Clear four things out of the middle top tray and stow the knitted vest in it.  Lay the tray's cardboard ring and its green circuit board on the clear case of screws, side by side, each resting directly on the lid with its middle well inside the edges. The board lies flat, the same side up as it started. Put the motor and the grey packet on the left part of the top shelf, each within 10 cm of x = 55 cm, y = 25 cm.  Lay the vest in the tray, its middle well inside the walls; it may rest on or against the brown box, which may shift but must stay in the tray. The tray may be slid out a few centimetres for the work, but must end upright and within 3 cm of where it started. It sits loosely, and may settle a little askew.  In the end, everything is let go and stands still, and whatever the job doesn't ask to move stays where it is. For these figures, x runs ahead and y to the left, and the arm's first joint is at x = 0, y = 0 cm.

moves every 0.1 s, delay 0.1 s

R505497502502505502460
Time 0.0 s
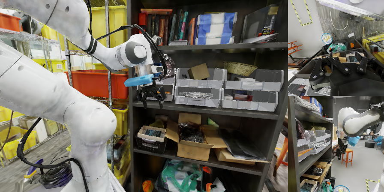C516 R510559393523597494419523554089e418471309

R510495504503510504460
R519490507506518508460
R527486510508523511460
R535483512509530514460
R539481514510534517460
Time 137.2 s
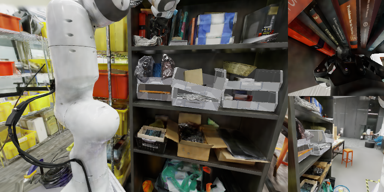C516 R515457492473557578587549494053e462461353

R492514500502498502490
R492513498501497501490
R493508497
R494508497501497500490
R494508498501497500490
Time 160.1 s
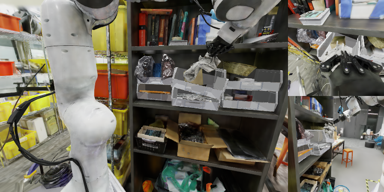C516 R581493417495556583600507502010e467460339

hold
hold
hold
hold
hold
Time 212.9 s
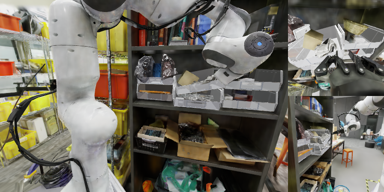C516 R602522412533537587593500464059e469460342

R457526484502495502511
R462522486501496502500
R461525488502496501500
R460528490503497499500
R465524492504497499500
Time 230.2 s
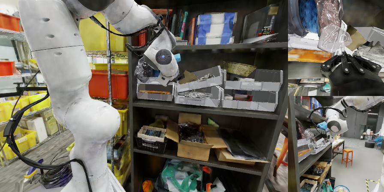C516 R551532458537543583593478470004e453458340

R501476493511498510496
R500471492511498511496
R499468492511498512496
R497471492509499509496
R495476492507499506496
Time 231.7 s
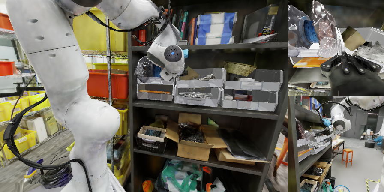C516 R552522456530536588595495470004e451458335

hold
R500502501
R501502501
R501502501
R501502501
R501502501
R501502501
R501502501
R501502501
R501502501
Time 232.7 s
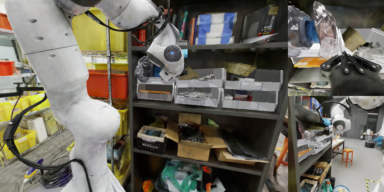C516 R552523456530536588595495470004e451458335

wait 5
R502500501
R502499500
R502499500
R502498500502501502496
R503497499505501503496
R503495499507501504496
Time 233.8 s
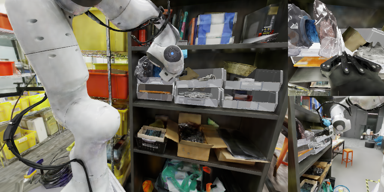C516 R551523456529536589595495470004e451458335

R503494498508500505496
R504492498508500505496
R504490497509500506496
R503489498507499506496
R501490498506499505496
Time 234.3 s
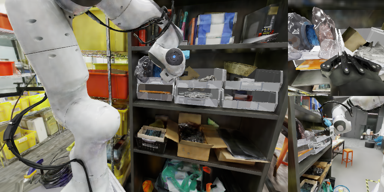C516 R552521456528530591595502470004e452458334

R499490499505499505496
R498490499504499506496
R498491499503499505496
R498492499503499505496
R497493499503499504496
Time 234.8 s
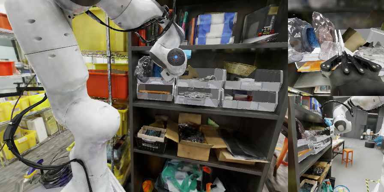C516 R553520456527529592595505470004e452458334

R497494499502499504496
R497494499502499503496
R497495499502499503496
R497496499502499503496
R496497500
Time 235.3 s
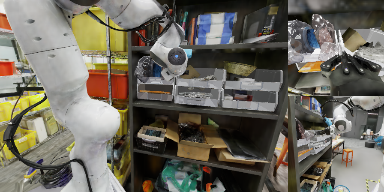C516 R553519456527528592595507470004e452458334

R496499500
R496500500
R496501501
R496502500
R496502500
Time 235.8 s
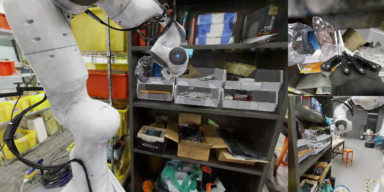C516 R553518456526528593595509471004e451458333

R496502500
R497502500
R498502500
R499502500
R500502500
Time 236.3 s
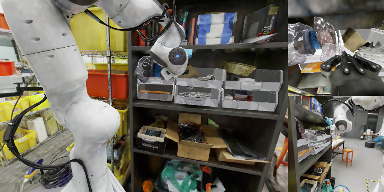C516 R552518456525527593595509472004e451458333

R501502500
R501502499
R502501499
R502501499
R502501499
R502501499
R502501499
R502502501
R502503503499501498496
R502504505
R503505507499502498495
R505505507498503497495
R506507505497503495495
R506507505495502493496
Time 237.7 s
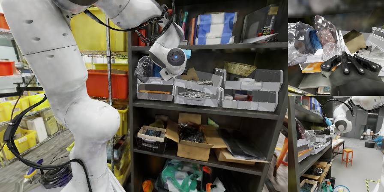C516 R550519457525528593595509471004e451458333

R506508505494502493496
R507508505492501492496
R507508504491501492496
R507508504491501492496
R508508503492501493495
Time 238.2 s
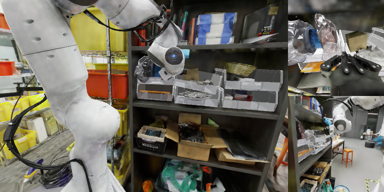C516 R550519457526530592595506470004e451458333

R509508503493501494495
R509508502494501494495
R509508502494501495495
R509507502495501495495
R509507502496501496495
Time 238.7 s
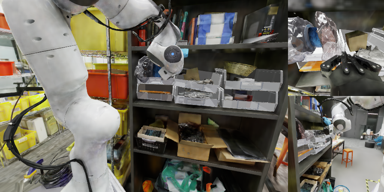C516 R550519457528532590595502470005e451458334

R507507502497500497495
R505506501
R503506500
R502506499
R502506499
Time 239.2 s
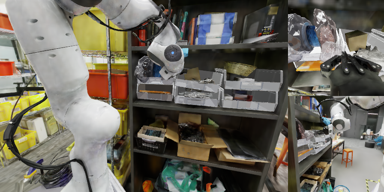C516 R551520458529533590595499470005e451458335

R502506499
R502506499
R502506499
R502506499
R502506499
R502506499
R502506499
R502504499500500499494
R502502499501500498494
R502501499501501497494
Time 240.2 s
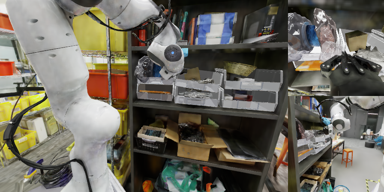C516 R552520458529533590595497470005e451458335

R502500499502501497494
R502500499502501496494
R501500499501501496494
R501500499501501496494
R501500499501501496493
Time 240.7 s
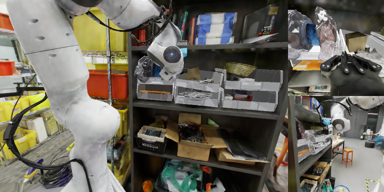C516 R552520458530532590595492471007e451458335

R501500499501501496493
R501499499501502495493
R501499499501502495493
R501499499501502495492
R501499499501501497492
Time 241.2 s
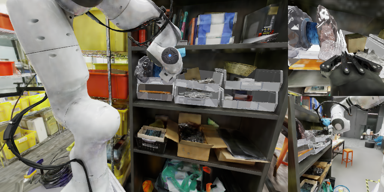C516 R552520458533530590594486470008e451458336

R501499498
R502499498
R502499498
R502499498
R502499498
R502499498
R502499498
R502499498
R502499498
R502499498
R502499498
R502499498
R501499497
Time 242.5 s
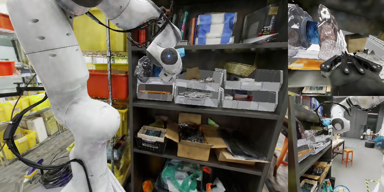C516 R552520458533530590594484470008e451458336

R500498496
R499498495502500500492
R498497495
R497497494502499500492
R496496493501498500492
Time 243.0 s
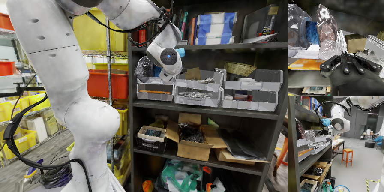C516 R552520458534530589594484470008e451458336

R495496493
R495495492501497500492
R495495492502497500492
R494495492502497501491
R494495493502498501491
R494495493502498501491
R494495493
R494495493
R493495493
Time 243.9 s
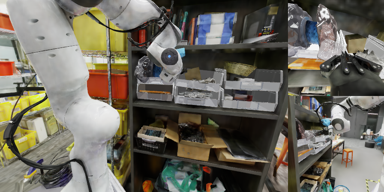C516 R552520458533529590594484471008e451458335

R493495494
R493495495
R494495497
R495495500
R495495501
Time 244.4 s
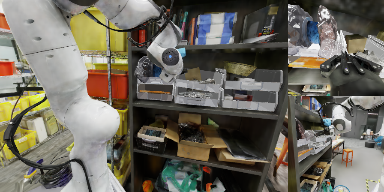C516 R552520456532529590594485471008e450458334

R496495502
R497495503
R498495504
R498496504
R498496504
R498496504
R499496504
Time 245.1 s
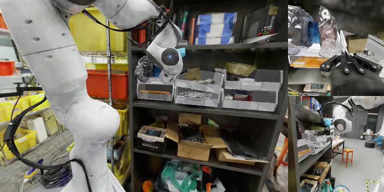C516 R551520455532529590595485471008e450458333

R499496503
R500496503
R501496502
R502497501
R502497501
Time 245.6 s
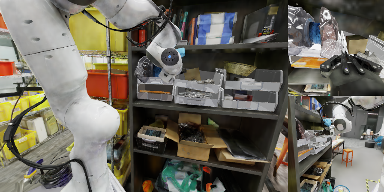C516 R550519456531529591595485472008e450458333

R502497501
R502497501
R502497501
R502497501
R502497501
R502497501
R504497501
R505497500500499500491
R507498500
R508499500500498500491
R508499500
R509500500501497500491
R508500500
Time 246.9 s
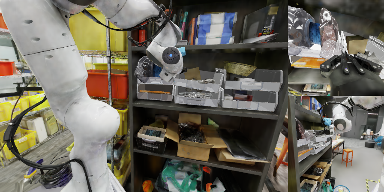C516 R551518456530529591595485473008e450458333

R507500500
R506500500
R505500500
R505500500
R504501501
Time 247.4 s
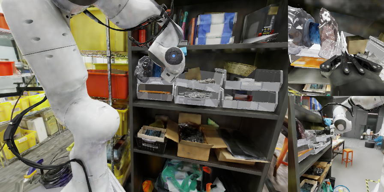C516 R552518456528528592596485475008e450458334

R503501501
R502501500
R501502500
R501502500
R501502499
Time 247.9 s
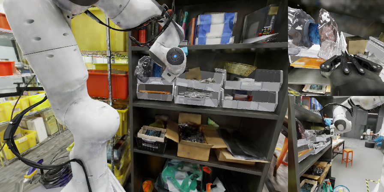C516 R553518456528528592596485475008e451458334

R501502499
R500502499
R500502499
R500502499
R500502499
R500505498
R500507498501500500491
R500510497502500500491
R500512497503500500491
R498513496504501499491
R497514497504501498491
R495512497503501498491
R494511497502501498491
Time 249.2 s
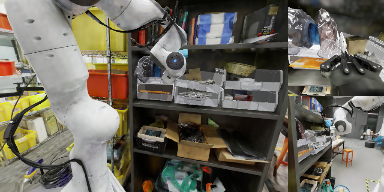C516 R553520456529523593596486474008e451458334

R492512497502502498491
R491512497502502497491
R491512497501503498491
R490512497499503498491
R490512497499504498491
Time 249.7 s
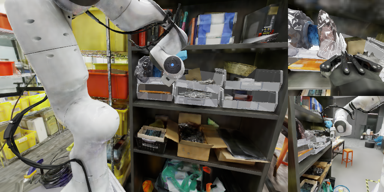C516 R553520456531520593595486471008e451458335

R489512497498504499491
R489512497497503499491
R490512497497502499491
R490512497497502499491
R490512497497502499491
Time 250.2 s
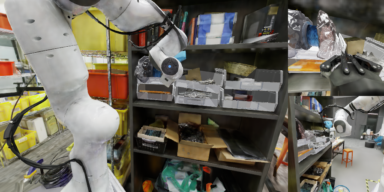C516 R553520456534518592594486468008e451458335

R490512496497501499491
R490512496497500499491
R492511496497499500491
R492511496497499500491
R493511496497499500491
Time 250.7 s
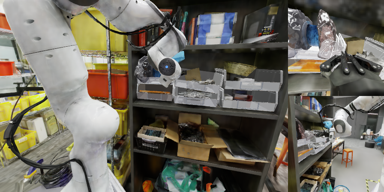C516 R552520456536518592593485467008e450458334

R494510496497499500491
R496510497
R497509497
R498509498
R498509498
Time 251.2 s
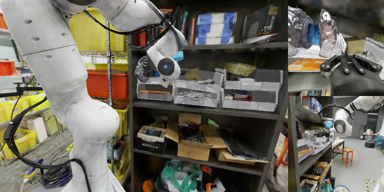C516 R550520456536519592593483467008e450458334

R498509498
R498509499
R499509499
R499509499
R499509499
R499509499
R499509499
R499509499
R501509500499498502491
R503508500499497502491
R505507501500496503491
R507507501500495503491
R507506501501496505491
R508506502502497507491
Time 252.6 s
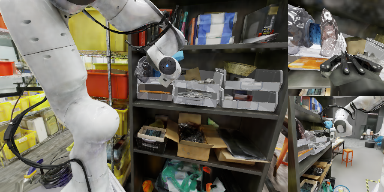C516 R550520455533520592594482471008e449458333

R508506502503498509491
R507506503503499511491
R506505503503500512491
R506505503503500513492
R506505503503501513492
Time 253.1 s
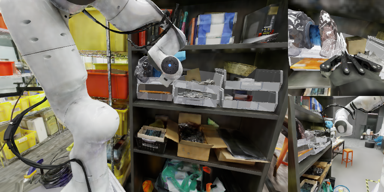C516 R550520455531521593595491470007e450458333

R506504504503501513493
R506503504503501512493
R506501504503500510493
R506501504502500508494
R506501504502500506494
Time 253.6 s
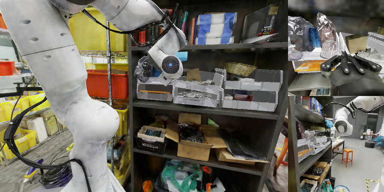C516 R550520455531521593595499469005e450458333

R506501504501500505494
R506501504501500505494
R506501504501500505494
R506501504501500505495
R506501504501500504495
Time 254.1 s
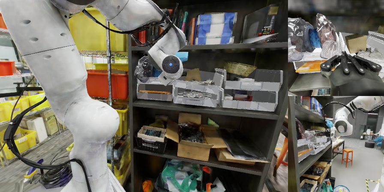C516 R550520455530521593595502469005e450458333

R506501504
R506501504
R506501504
R506501504
R506501504
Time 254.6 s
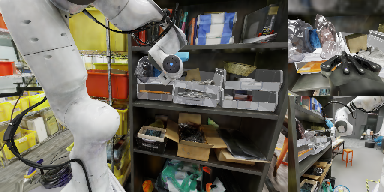C516 R550520455530522593595504469004e450458333

R507501504
R505500503499499497496
R504499503497498493496
R503498502496497489496
R502497501495497486495
R502497502495497486495
R502496503495497487494
R504496505496497490494
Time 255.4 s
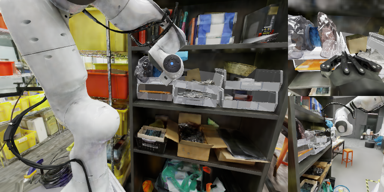C516 R550520455529523593596496471006e450458333

R505496507497497492493
R506496509498497493493
R507496511499497494493
R507497511501499498493
R507497511502500501493
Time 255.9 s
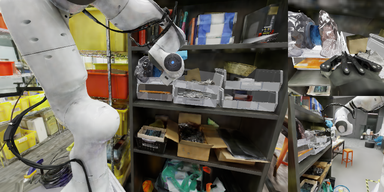C516 R550520455528524593596493473007e450458333

R507498511504501504493
R507499511505502508493
R507500511506503510493
R508501511507504512493
R507501511506503509494
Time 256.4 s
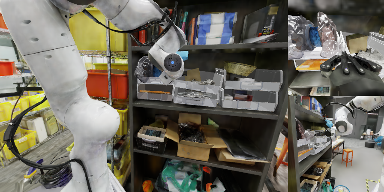C516 R550520455529523593595501470005e450458333

R507501510504502506494
R507501510503501503495
R507501510503501502496
R507501510503501502496
R507501510502501502496
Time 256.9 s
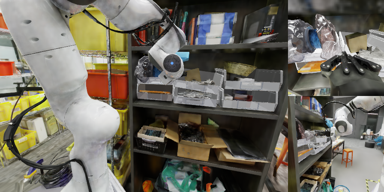C516 R550520455529523593595505469004e450458333

R507501510
R507501510
R507501510
R507501510
R507501510
R507501510
R507501510
R506500507
R504500504501500501496
R502500502
R501500499500500500496
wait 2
R501500499500500500516
R501500499500500500516
R501500499500500500515
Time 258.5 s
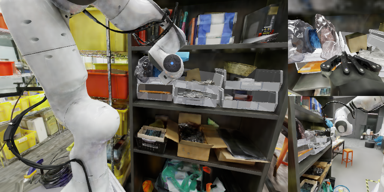C516 R550522455529524593595505469013e450458333

R502494500501501500507
R503490501
R503489501
R503489501
R502491501
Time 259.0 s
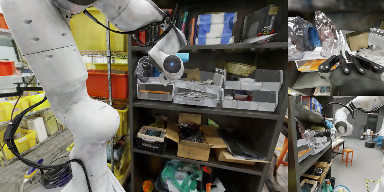C516 R550522455529524593595504470020e450458333

R502494500
R501497499
hold
R497498492
R495497485
